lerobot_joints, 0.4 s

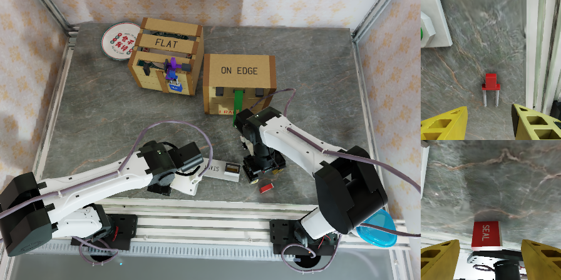R joints 33 99 61 -74 -2 9, 163 -184 56, -34 -17 -92, 41 -91 2, 60. L joints -55 88 57 -64 -7 44, 139 118 73, 5 14 -99, -98 19 -3, 43. Camera 10 -29 844, 32 2 -95, 3 -100 -1
{"right_j1.pos": 33.3, "right_j2.pos": 99.4, "right_j3.pos": 61.5, "right_j4.pos": -74.3, "right_j5.pos": -2.2, "right_j6.pos": 9.2, "right_grip.pos": 64, "left_j1.pos": -54.9, "left_j2.pos": 88.0, "left_j3.pos": 57.3, "left_j4.pos": -64.1, "left_j5.pos": -6.5, "left_j6.pos": 43.9, "left_grip.pos": 45}

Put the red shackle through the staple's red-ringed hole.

{"right_j1.pos": 33.6, "right_j2.pos": 99.7, "right_j3.pos": 61.6, "right_j4.pos": -78.5, "right_j5.pos": -4.1, "right_j6.pos": 8.6, "right_grip.pos": 65, "left_j1.pos": -55.2, "left_j2.pos": 89.9, "left_j3.pos": 55.9, "left_j4.pos": -62.8, "left_j5.pos": -7.0, "left_j6.pos": 44.2, "left_grip.pos": 46}
